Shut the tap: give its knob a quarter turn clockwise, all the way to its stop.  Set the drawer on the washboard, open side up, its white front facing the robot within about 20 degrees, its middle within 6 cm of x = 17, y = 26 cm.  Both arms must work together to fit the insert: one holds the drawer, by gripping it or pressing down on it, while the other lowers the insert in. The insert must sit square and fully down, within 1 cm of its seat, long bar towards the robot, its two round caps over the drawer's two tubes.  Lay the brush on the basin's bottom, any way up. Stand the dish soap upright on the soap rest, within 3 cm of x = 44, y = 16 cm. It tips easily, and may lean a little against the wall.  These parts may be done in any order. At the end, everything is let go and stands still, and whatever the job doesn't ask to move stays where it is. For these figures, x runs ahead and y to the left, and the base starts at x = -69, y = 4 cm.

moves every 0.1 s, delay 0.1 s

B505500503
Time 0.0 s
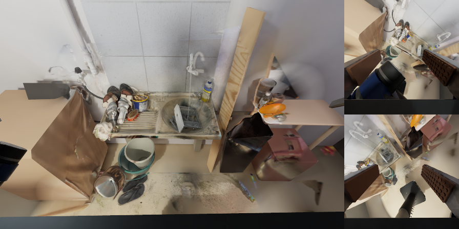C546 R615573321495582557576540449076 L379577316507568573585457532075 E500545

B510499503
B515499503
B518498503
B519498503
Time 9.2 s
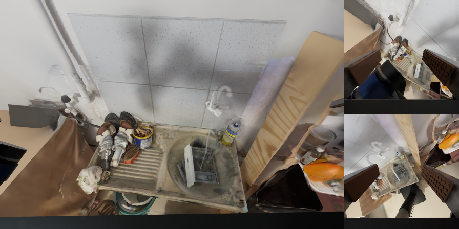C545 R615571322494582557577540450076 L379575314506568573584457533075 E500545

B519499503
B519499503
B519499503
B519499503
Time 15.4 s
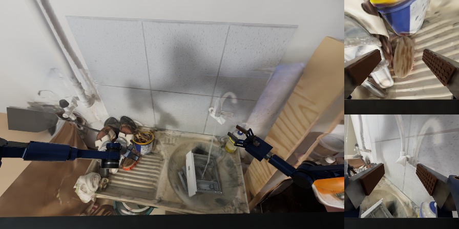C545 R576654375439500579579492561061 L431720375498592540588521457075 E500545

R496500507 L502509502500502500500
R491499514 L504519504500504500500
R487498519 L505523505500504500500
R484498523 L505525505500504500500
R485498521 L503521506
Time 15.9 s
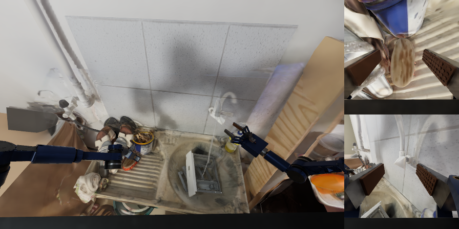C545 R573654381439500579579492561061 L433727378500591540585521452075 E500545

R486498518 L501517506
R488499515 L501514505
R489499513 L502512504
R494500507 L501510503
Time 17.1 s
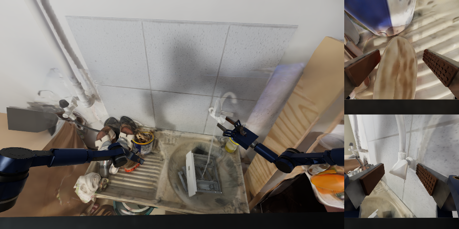C545 R566654390439500579579492561061 L439739378515594531586503450077 E500545

hold
R500500500500500501467 L500500500500500500481
R500500500500500501467 L500500500500500500481
R500500499500500500478 L500500500500500500487
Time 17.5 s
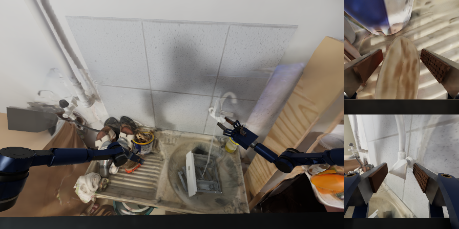C545 R566654390439500579579493561042 L440739377517594530587500450069 E500545

R501500500500501500494 L500500500500500500491
R501500500500500500494 L500500500500500500492
R500500500500500500494 L500500500500500500492
R500500500500500500504
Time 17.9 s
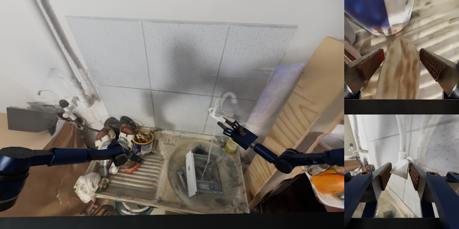C545 R565654390439500579579493561034 L441739377517594530587500450066 E500545

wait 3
R500500500498500503500
R500500500496500506500
R500500500491500511500
R500500500487500516500
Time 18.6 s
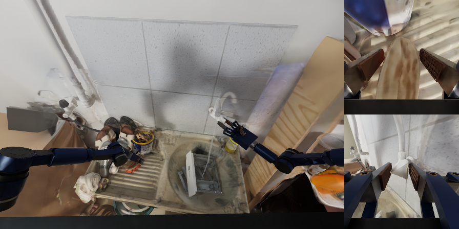C545 R565654390439500579579502561034 L440739377517594530587500450066 E500545

R500499501484500522500
R500499501481500526500
R501499500478500529500
R501499500475500532500
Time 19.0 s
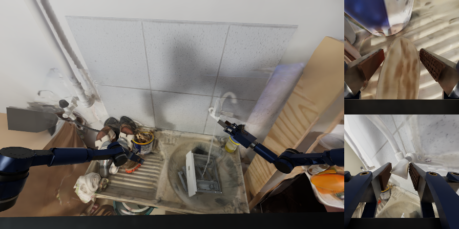C545 R565654390439499579569547554035 L440739377517594530587500450066 E500545

R501500501475500532500
R500499501475500532500
R501499501477500530500
R501500500480500527500
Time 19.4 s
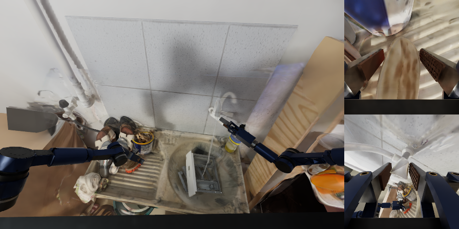C545 R566653390439500579533591526035 L440739377517594530587500450066 E500545

R500500500484500522500
R501500501487500517500
R501500500491500512500
R500500500494500508500
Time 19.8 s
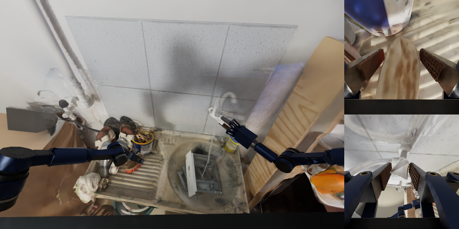C545 R566653390439499579503600503035 L440739377517594530587500450066 E500545

R500501500496500504500
hold
hold
hold
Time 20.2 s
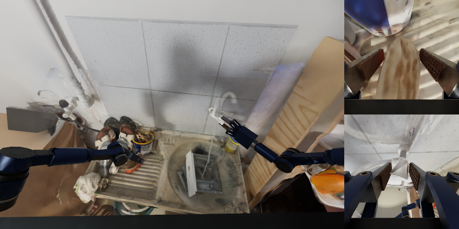C545 R566653390439500579498600499035 L440739377517594530587500450066 E500545

R500500500500500501527
R500500500500500501527
R500500500500500499519
hold
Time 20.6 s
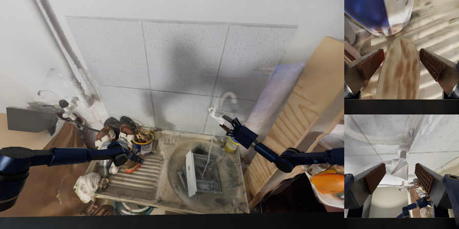C545 R566653391439500579497600498058 L440739377517594530587500450066 E500545

hold
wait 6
R507500492 L501490500
R514500483 L502480500
R520505468499498498500 L502473501
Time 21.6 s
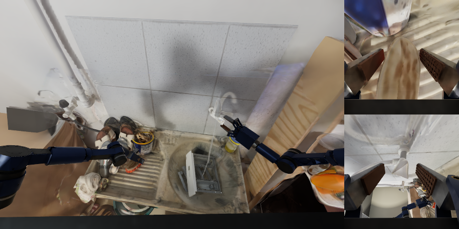C545 R568653389439500580497600498060 L441736376518594530587499451066 E500545

R524510457498497497500 L502468501
R506524466494493491500 L501466501
R485536476490488486500 L501466501501501500490
R479534482491487485500 L499465500502504499490
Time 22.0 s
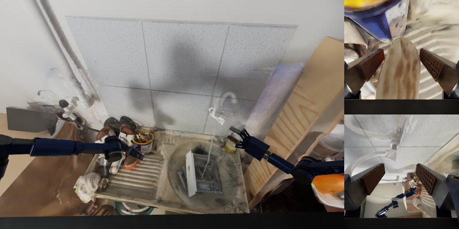C545 R572661373433512573508599491060 L443723376518594530587499450066 E500545

R479534485492488484500 L496464499502505498490
R478534487493488484500 L490463498503508497490
R478533489493488484500 L487461497504511496490
R478534492494489482500 L484462497504512496490
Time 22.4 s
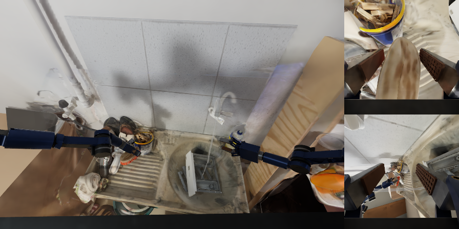C545 R564678366427539556535592483060 L440707374524592531581498441066 E500545

R476534493495489482500 L484464497505513496490
R475534492496490481500 L483465496505512496490
R475534491498491480500 L483465495504512496490
R474535489501493481500 L484464496505512496490
